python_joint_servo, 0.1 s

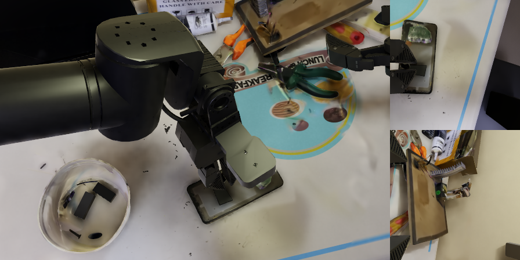R joints 4 -15 -21 -138 11 75 48, 480 -354 146, 77 19 -60, 24 -97 0, 108. L joints 87 166 70 -98 16 6 -67, 287 -80 85, -24 -12 -96, -29 96 -5, 10. Camera 145 4 783, 32 -8 -94, -25 -97 0
right.servo_j([0.072, -0.265, -0.373, -2.407, 0.185, 1.303, 0.831])
right.gripper.move(0.108)
left.servo_j([1.515, 2.905, 1.219, -1.708, 0.279, 0.104, -1.165])
left.gripper.move(0.010)

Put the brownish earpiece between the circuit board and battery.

left.servo_j([1.555, 2.959, 1.224, -1.679, 0.298, 0.204, -1.127])
left.gripper.move(0.000)
